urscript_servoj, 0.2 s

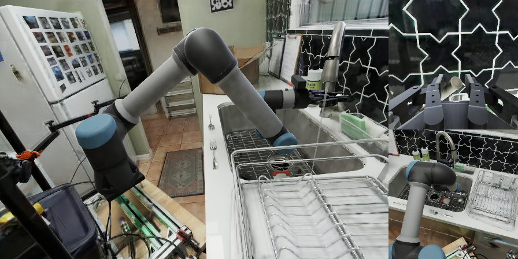R joints -219 -29 86 -233 -105 1, 690 -468 138, 58 -81 -6, -81 -59 0, 34. Camera -112 -623 429, 56 70 -45, 72 -68 -17
servoj([-3.8220, -0.5060, 1.4940, -4.0726, -1.8353, 0.0109])
rq_move(152)

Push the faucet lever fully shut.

servoj([-3.8238, -0.5039, 1.4905, -4.0689, -1.8348, 0.0089])
